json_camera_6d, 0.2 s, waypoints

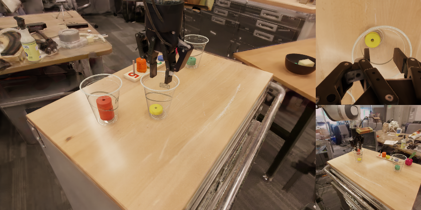R 7 -69 465, -4 77 63, 80 41 -44, 41. Camera 348, 4 -79 -62
{"arm": {"position": [0.007, -0.069, 0.465], "rotation": [0.600, -0.486, 0.636, 0.799, 0.406, -0.444], "gripper": 0.041}}

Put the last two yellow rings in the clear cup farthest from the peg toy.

{"arm": {"position": [0.004, -0.123, 0.454], "rotation": [0.601, -0.476, 0.642, 0.798, 0.393, -0.456], "gripper": 0.042}}
